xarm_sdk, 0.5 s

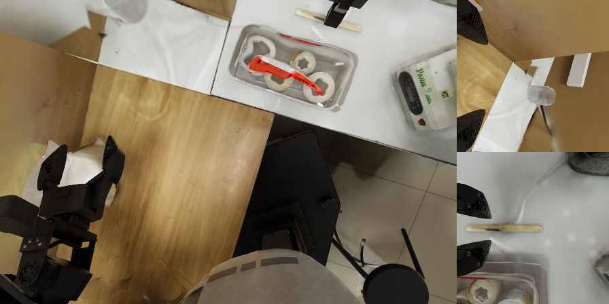R 443 -317 73, 0 0 -100, -78 62 0, 32. L 367 221 197, 79 -13 -60, -17 -99 -1, 92. Camera 281 -103 700, -6 15 -99, -35 -93 -12
right.set_servo_cartesian([443.0, -316.9, 73.4, 179.9, 0.0, -128.3])
right.set_gripper_position(298)
left.set_servo_cartesian([367.0, 221.2, 197.4, -179.4, -52.9, -10.1])
left.set_gripper_position(850)

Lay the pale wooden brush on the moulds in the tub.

right.set_servo_cartesian([443.8, -319.3, 62.8, 179.9, -0.2, -128.2])
right.set_gripper_position(300)
